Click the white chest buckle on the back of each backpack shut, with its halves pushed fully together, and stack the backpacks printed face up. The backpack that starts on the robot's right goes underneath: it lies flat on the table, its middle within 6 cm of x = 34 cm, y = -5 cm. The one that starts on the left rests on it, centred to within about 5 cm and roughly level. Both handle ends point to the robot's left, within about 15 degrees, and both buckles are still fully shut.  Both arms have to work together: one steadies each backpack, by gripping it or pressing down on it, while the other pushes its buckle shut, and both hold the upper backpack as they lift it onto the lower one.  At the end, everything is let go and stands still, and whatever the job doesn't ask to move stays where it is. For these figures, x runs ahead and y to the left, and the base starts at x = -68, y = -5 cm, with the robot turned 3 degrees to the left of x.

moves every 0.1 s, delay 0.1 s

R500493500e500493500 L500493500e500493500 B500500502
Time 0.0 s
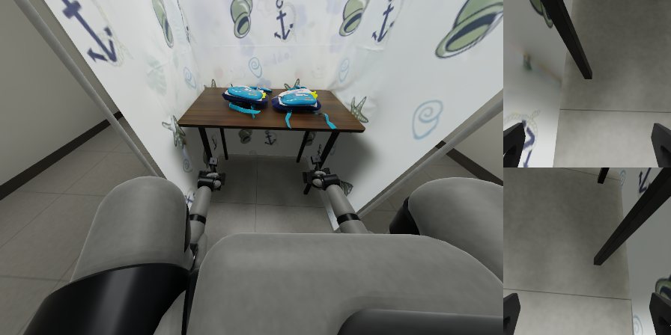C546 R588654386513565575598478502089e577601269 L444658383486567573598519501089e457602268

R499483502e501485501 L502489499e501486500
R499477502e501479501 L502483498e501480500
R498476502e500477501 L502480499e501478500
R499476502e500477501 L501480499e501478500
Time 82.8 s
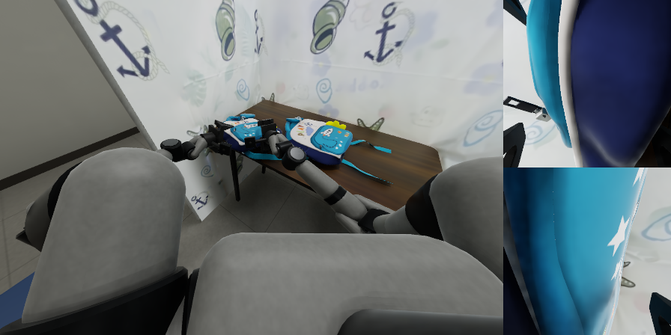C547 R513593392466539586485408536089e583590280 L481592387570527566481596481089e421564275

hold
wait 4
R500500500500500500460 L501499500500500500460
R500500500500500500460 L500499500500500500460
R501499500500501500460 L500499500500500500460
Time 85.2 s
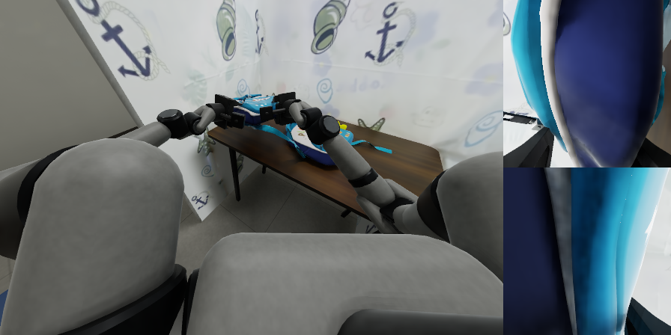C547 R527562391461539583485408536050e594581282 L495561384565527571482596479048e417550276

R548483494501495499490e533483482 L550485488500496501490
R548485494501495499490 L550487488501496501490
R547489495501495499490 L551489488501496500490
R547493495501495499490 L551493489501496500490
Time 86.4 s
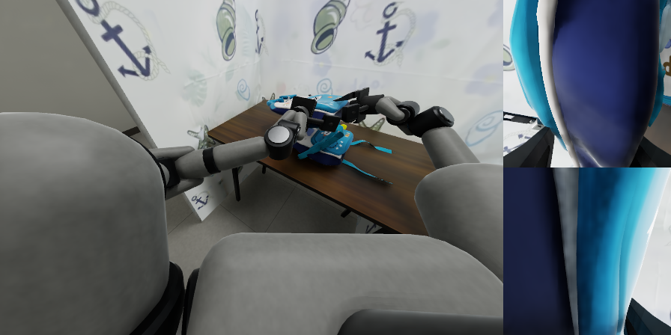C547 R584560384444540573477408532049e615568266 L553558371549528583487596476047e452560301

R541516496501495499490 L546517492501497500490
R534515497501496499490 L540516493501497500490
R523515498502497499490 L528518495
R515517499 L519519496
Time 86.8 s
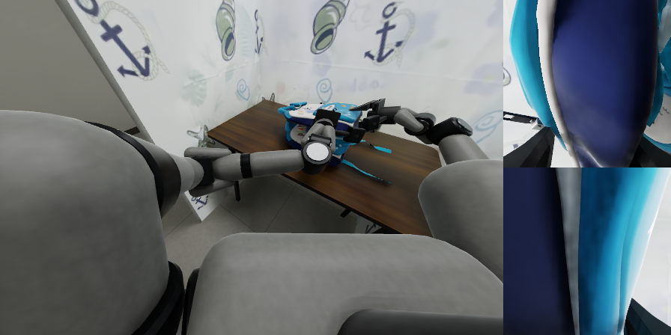C547 R600568382440539570476408531049e616565267 L571566367545528585487596475047e469563304

R506517500 L508518498
R500516500 L503518499
R499511500 L502513500
R499510499 L502511499
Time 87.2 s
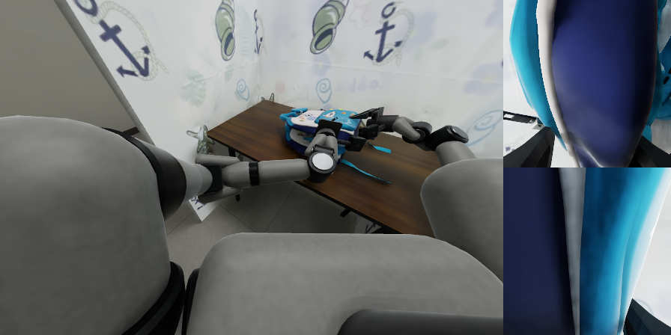C547 R603575382440539570475408530049e615567269 L573573367544528585488596475047e473567303

R499505499 L501508499
R499502499e501496501 L501505500
L502501500
R499498499
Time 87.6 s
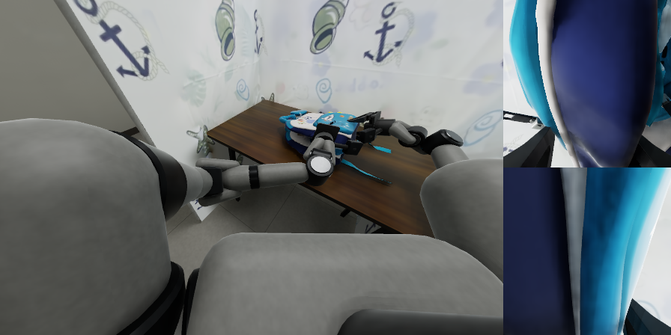C547 R603578382440538570476408530049e614568269 L573576367544528586488596475047e473569302

R500497499
R500497499
R500497499
R499497500
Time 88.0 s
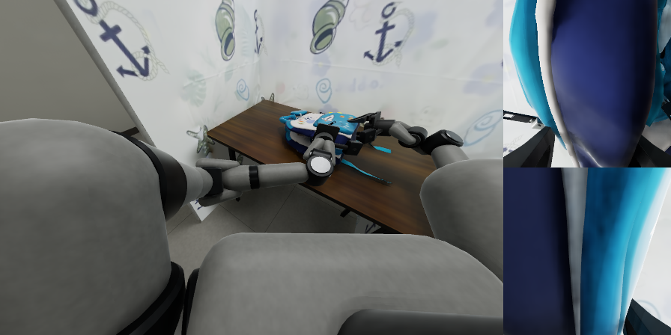C547 R603578382440538570476408530049e614568269 L573576367544528586488596475047e473569302

R499497500
R499497500
R499497500
R499497500
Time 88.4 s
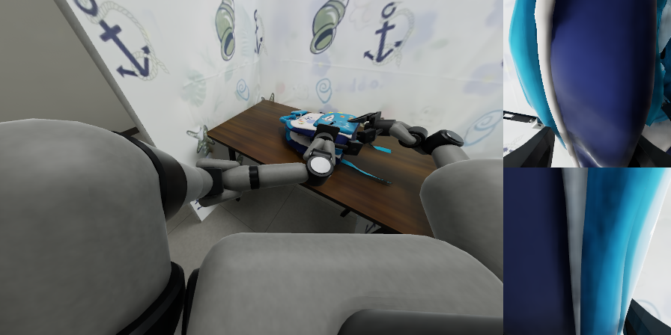C547 R603578382440538570476408530049e614568269 L573576367544527586488596475047e473569302

R499498500
R499497500
R499498500
R499498500
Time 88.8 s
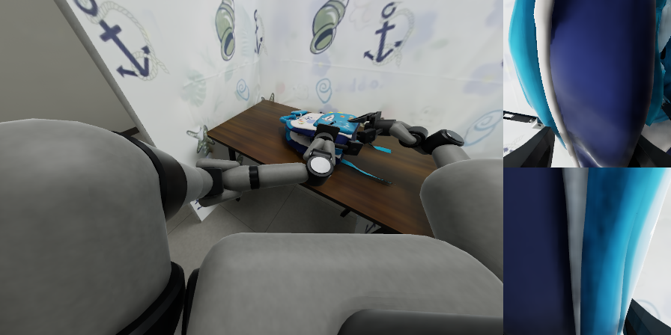C547 R603578382440539570475408530049e614568269 L573576367544527586488596476047e473569302

R499498500
R499499499
R499499500
R499499500
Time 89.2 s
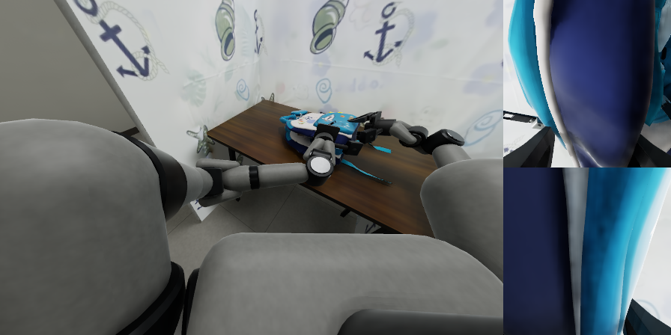C547 R603578382440539570475408530049e614567269 L573576367544527586488596476047e473569302

R499499499
R499499499
hold
hold
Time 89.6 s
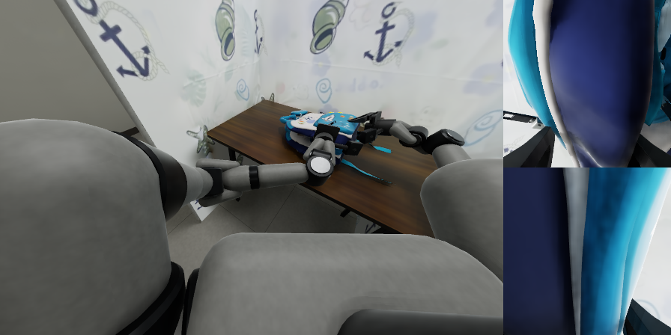C547 R603578382440539570475408530049e614567269 L573576367544527586488596476047e473569302

hold
hold
hold
hold
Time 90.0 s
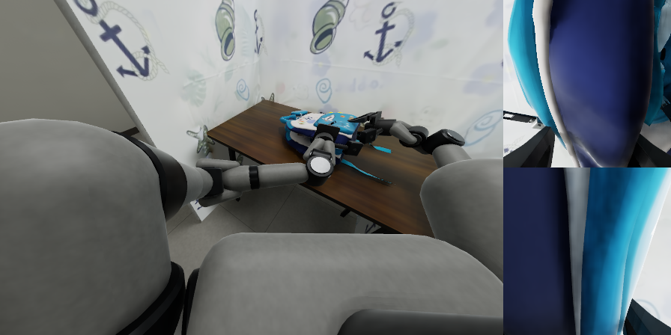C547 R603578382440539570475408530048e614567269 L573576367544527586488596476047e473569302

hold
hold
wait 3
R499499500500499500540 L499499500500499500540
R499499500500499500540 L500499499500499500540
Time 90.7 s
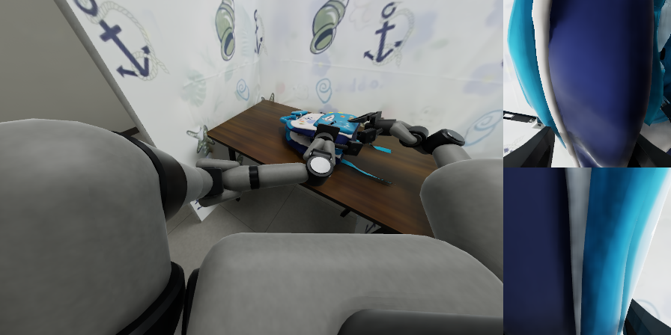C547 R603578382440539570474408529050e614567269 L573576367544527586488596476048e473569302

R500499500500500500537 L500499499500499499539
R506501502499502501517 L499496500500499499518
R504502502 L498497501
R504501501 L497497502
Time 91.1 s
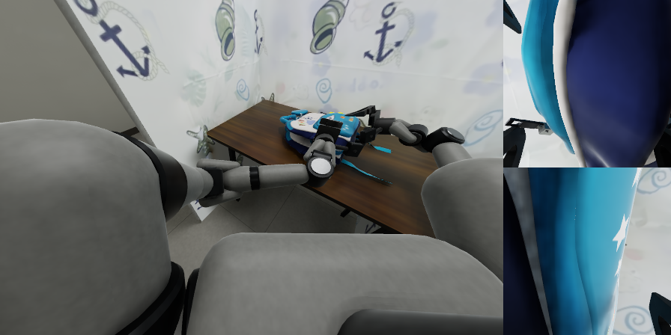C547 R602577382439539569473408528089e614567269 L574577366544528585487596476088e474569302

R502501501 L498498501
L499498501
R505500496 L497498496
R508499491 L495499490
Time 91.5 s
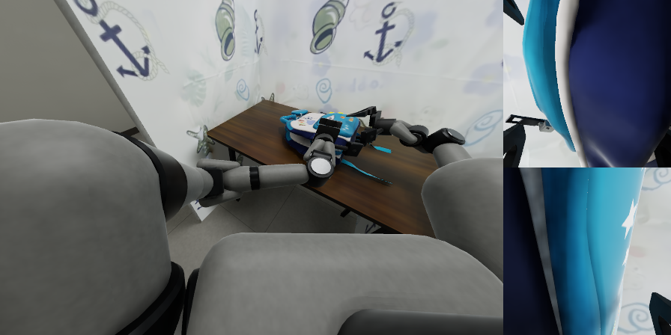C547 R603577382439539569474408529089e615567269 L573577366543527586488596476088e473569302

R514498485 L492498480
R517499479 L488500477
R517492479503500502500 L488490479
R515484480505500504500 L490482481
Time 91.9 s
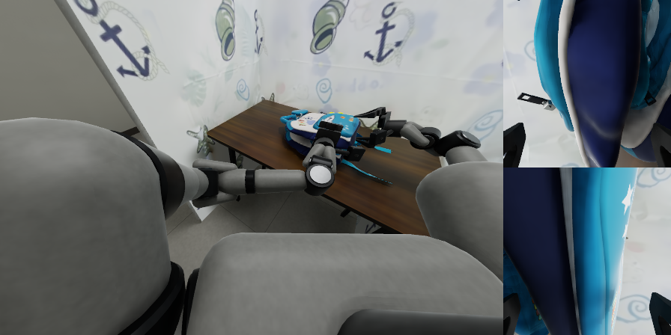C547 R608576376439537570475407528089e617566265 L570576359544528586488596475088e470568302

R510476484507499507500 L493470488
R507471488508499508500 L496465492
R504473493508499507500 L497466496
R503479495506499505500 L498472498
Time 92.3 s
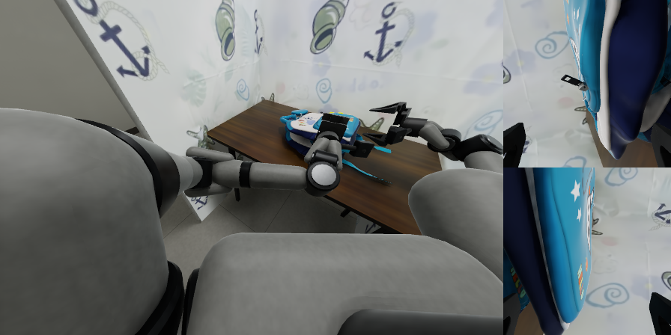C547 R612566371436524573484403518089e618566261 L568566354544528585488596475088e468561304

R501488497503499503500 L498482501
R501493498 L498489501
R502497498 L499497500
R501498499 L499498501e499503499
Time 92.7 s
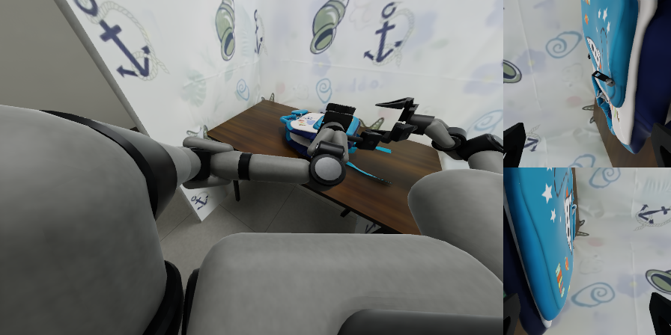C547 R613562370435519574488402515089e618566261 L568559353544527586488596476088e468556306

Le500503499
hold
hold
hold
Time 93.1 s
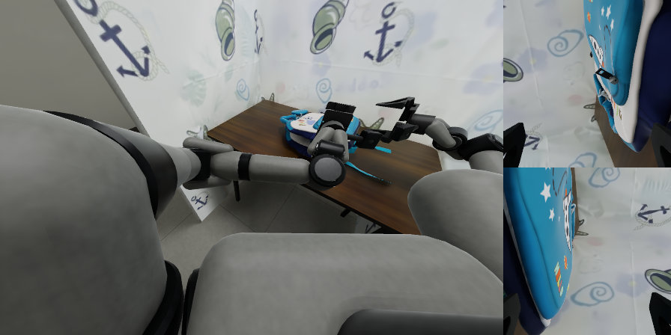C547 R613561370435519574488402514089e618566261 L567559354544527586488596476088e468556306

hold
hold
hold
hold
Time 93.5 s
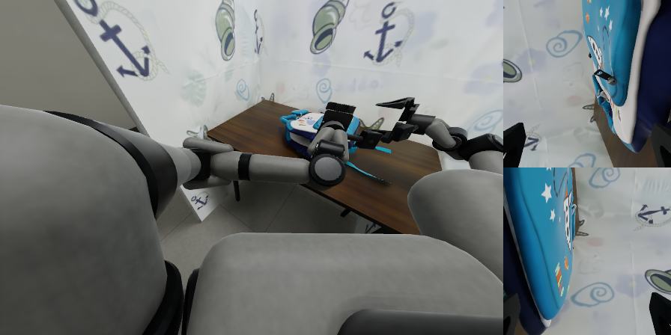C547 R613562370435519573487402514089e618566261 L567559354544527586488596476088e468556306

hold
hold
hold
hold
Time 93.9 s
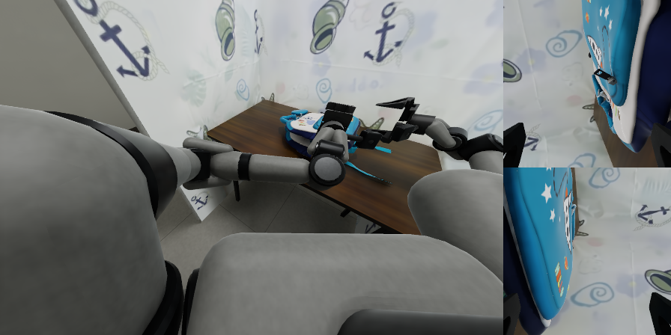C547 R613561370435519573487402514089e618566261 L567559354544527586488596476088e468556306

hold
hold
hold
hold
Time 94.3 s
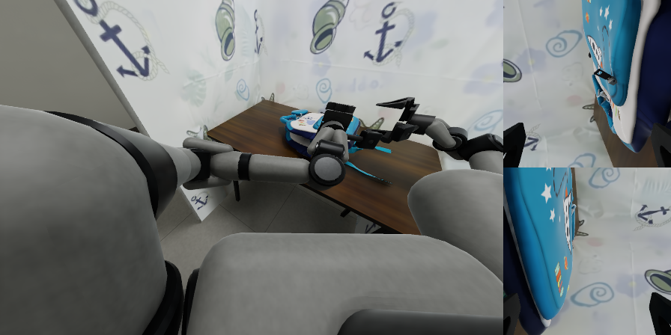C547 R613561370435519573487402514089e618566261 L567559354544527586488596476088e468556306

hold
hold
hold
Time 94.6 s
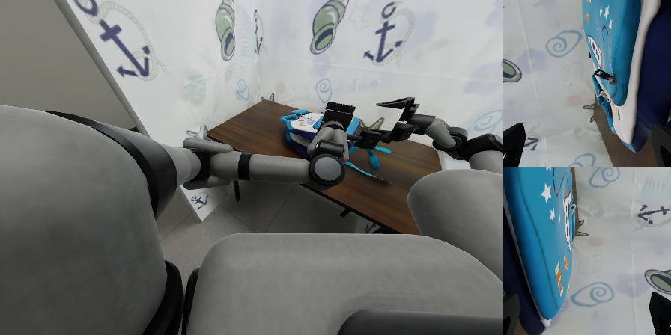C547 R613561370435519573487402514089e618566261 L567559354544527586488596476088e468556306

hold
hold
hold
hold
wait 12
done
